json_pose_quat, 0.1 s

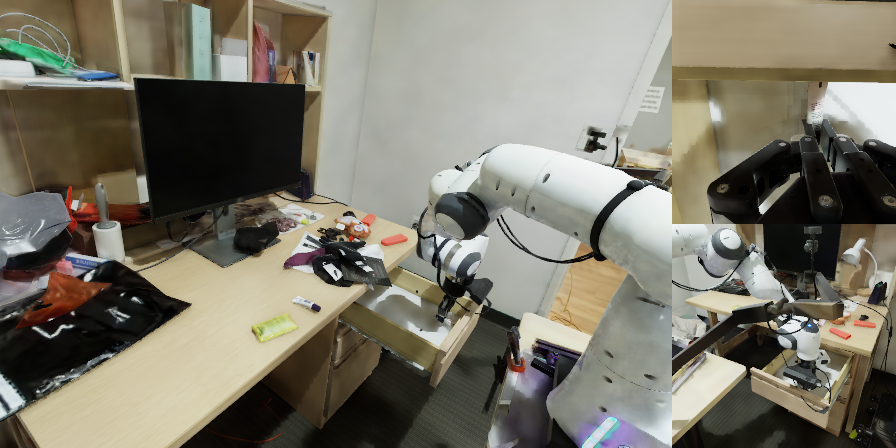R 349 -486 -180, 8 2 -100, 5 100 2, 12. Camera 178 585 590, 47 -78 -42, -83 -55 10
{"arm": {"position": [0.349, -0.486, -0.180], "rotation": [0.038, 0.024, 0.999, 0.010], "gripper": 0.012}}

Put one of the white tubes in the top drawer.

{"arm": {"position": [0.358, -0.495, -0.192], "rotation": [0.045, 0.032, 0.998, -0.003], "gripper": 0.000}}
